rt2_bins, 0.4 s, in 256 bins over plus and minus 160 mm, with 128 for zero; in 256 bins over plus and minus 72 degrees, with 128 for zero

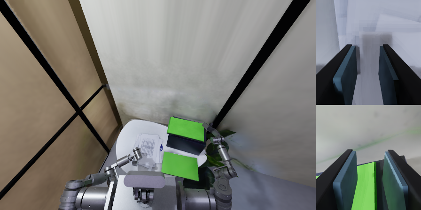R 662 -567 291, 85 10 -52, -20 -84 -50, 22. L 358 154 40, 1 7 -100, 99 -14 0, 19. Camera -55 -36 1362, 67 -1 -74, 2 -100 3

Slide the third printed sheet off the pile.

0 128 128 127 128 128 128 185 127 129 122 128 128 128 210
